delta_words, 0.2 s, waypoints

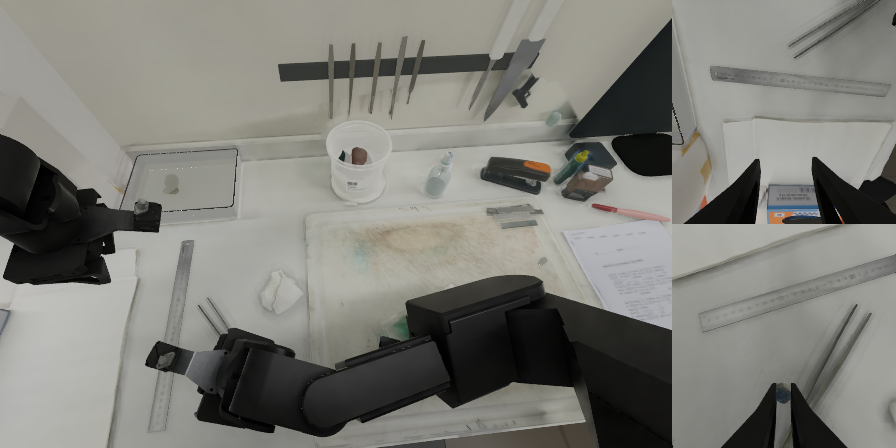R -168 484 37, -59 79 14, 23 -1 97, 10. L -301 365 152, -8 100 -2, 23 0 -97, 40. Base. Camera 543, 1 86 51, 100 -1 0

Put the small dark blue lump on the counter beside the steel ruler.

R left 14 down 23 near 9 cw 1 tipleft 1 close 4 L right 0 open 2 B500500500
